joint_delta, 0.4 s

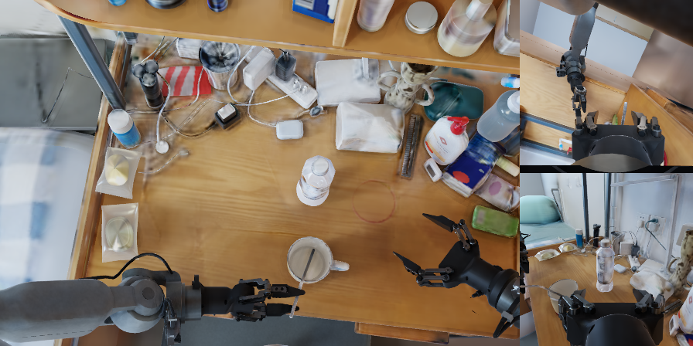R joints 81 -54 -120 115 19 -13 -66, 339 -228 192, 47 74 -47, 85 -53 0, 89. L joints 30 -30 68 -109 47 -14 -28, 202 -42 141, 13 -98 -12, -39 7 -92, 65. Camera 116 14 1330, 26 3 -97, 13 -99 0

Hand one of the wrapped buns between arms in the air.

R500500500500500500500501 L520602509482479470429514
